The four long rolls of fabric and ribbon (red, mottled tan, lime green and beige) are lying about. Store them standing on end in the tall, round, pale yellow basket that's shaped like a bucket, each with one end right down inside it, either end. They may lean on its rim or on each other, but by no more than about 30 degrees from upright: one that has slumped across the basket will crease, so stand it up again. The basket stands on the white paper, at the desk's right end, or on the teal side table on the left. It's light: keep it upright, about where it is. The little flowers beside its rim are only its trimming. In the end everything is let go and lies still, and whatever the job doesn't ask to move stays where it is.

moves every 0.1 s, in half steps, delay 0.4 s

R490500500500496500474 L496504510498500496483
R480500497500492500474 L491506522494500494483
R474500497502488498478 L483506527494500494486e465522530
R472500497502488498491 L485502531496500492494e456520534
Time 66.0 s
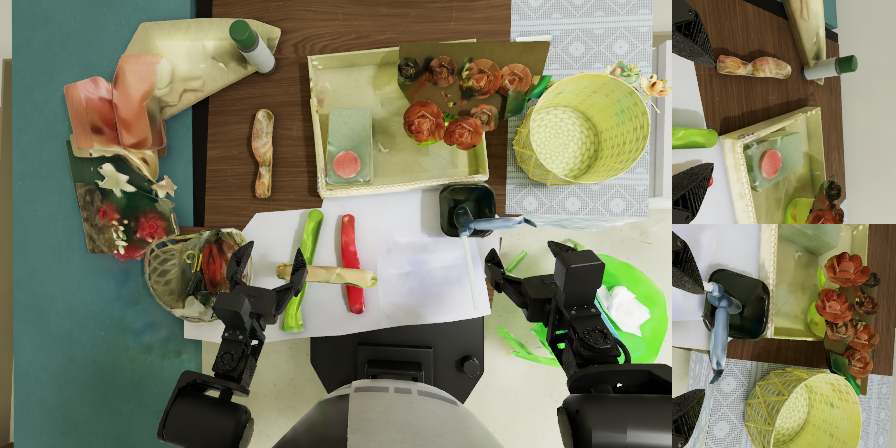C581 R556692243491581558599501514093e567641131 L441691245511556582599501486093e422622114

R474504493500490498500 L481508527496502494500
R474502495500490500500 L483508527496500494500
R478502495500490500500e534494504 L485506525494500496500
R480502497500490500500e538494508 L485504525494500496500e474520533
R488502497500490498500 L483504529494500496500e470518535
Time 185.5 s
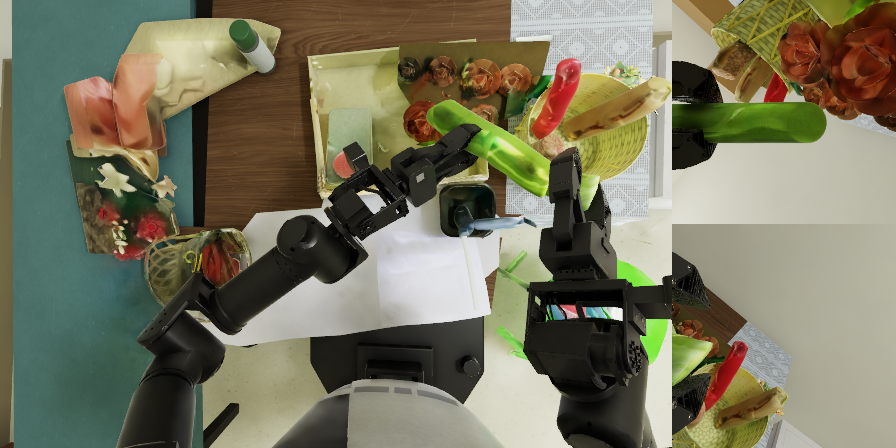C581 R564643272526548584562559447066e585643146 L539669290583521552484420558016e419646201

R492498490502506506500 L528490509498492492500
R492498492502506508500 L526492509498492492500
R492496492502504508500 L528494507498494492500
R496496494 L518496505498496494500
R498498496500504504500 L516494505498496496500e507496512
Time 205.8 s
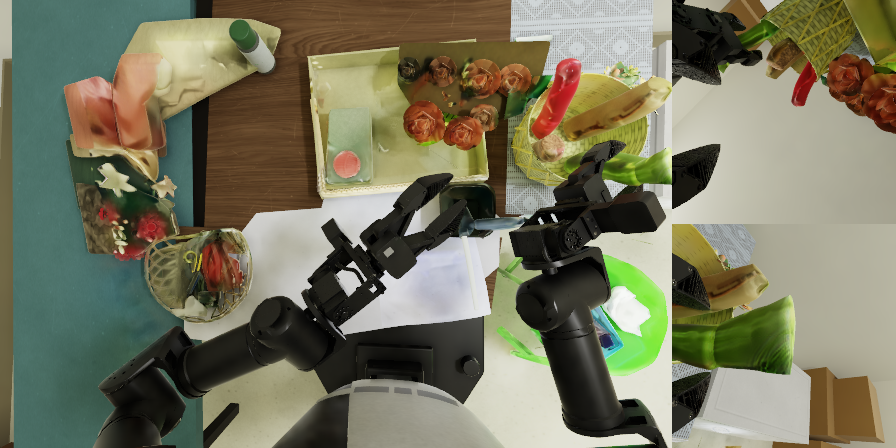C581 R604687278573545551547520414064e576650161 L525655266575507566458429556060e402644179

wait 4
R494492494
R486484489
R481480485
R481482483
R483482483
R483482485
R485484487
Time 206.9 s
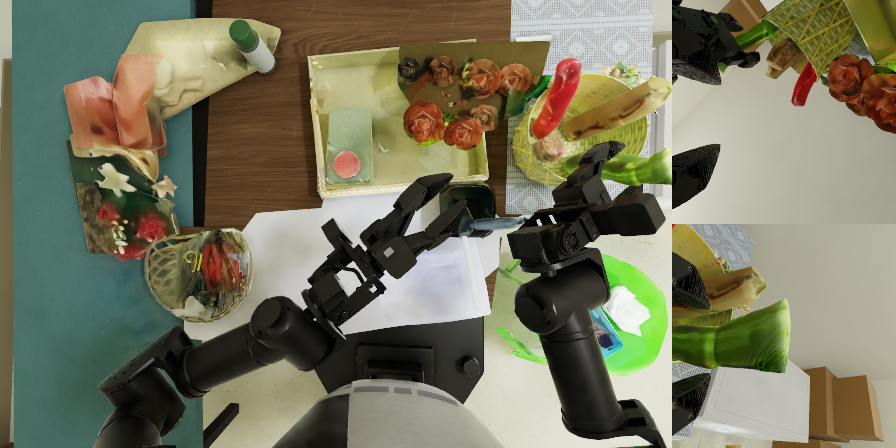C581 R602685277573545551547520414066e576650160 L525655266575507566458429556060e402644179

R485484487
R485484483
R483482483500498502500
R481482483e487498479
R483482483e481500479
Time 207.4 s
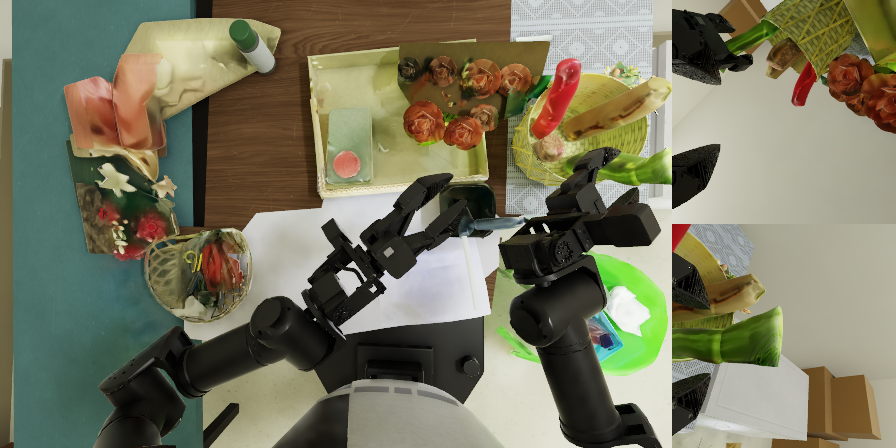C581 R598680274573545551547521414066e576650158 L525655266575507566458429556060e402644179

R483484483
R487484485
R485484485
R483484483
R481484483500498500500
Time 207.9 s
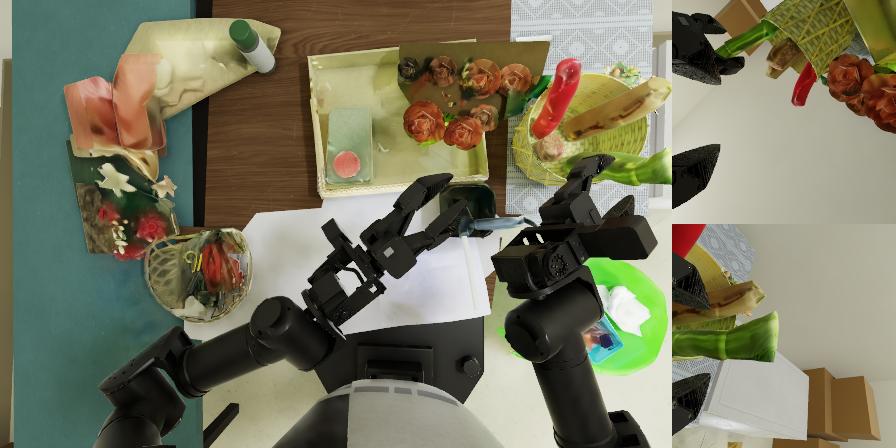C581 R594675270572546552548521415066e574650154 L525655266575507566458429556060e402644179

R481484483e481498477
R483482483e477498477
R483482481
R487484485502500502500
R490494492
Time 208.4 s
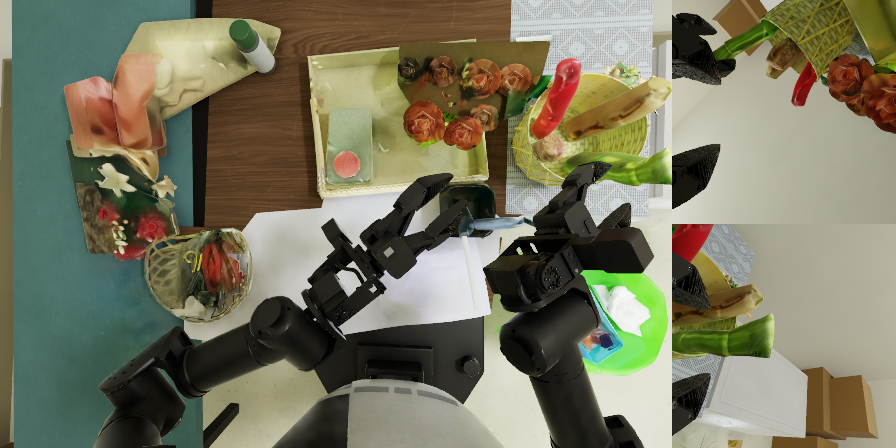C581 R590671267572545552548521415066e573649152 L525655266575507566458429556060e402644179

R498500496
hold
hold
hold
hold
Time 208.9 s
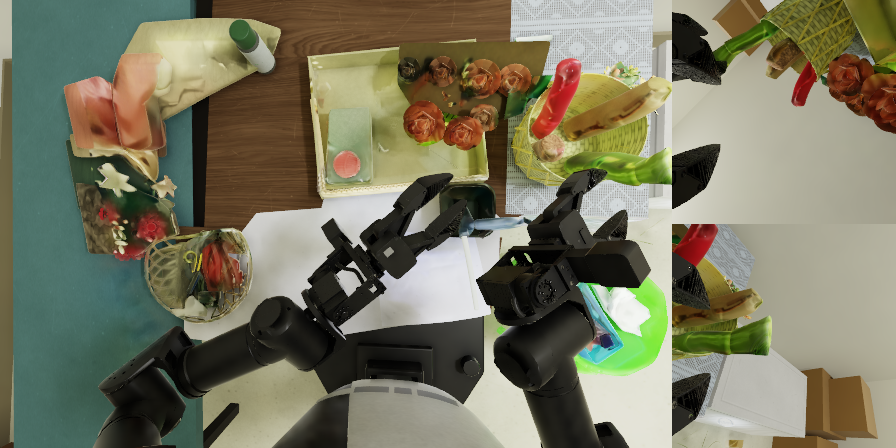C581 R587667264572546553548522415066e570649149 L525655266575507566458429556060e402644179

hold
hold
hold
hold
hold
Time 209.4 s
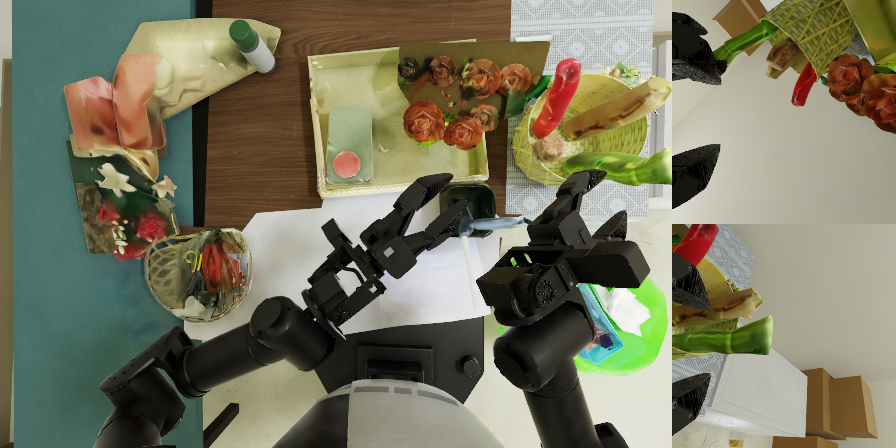C581 R587668264572546553548522415066e570649149 L525655266575507566458429556060e402644179

hold
hold
hold
hold
hold
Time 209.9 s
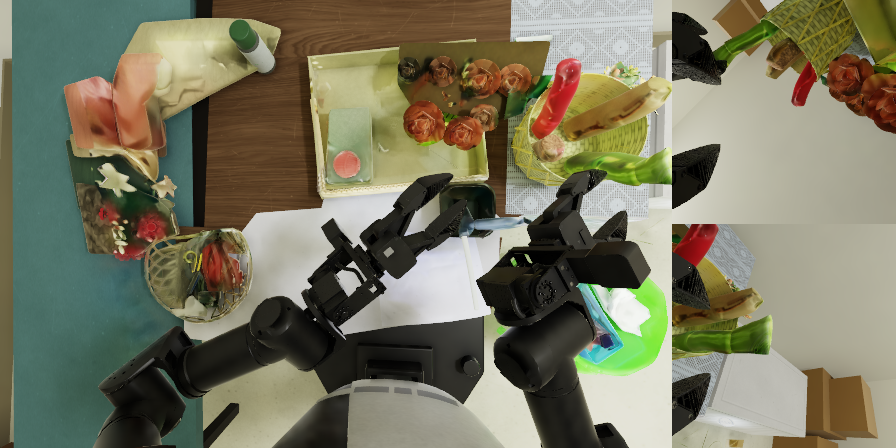C581 R587668264572546553548522415066e570649149 L525655266575507566458429556060e402644179

done
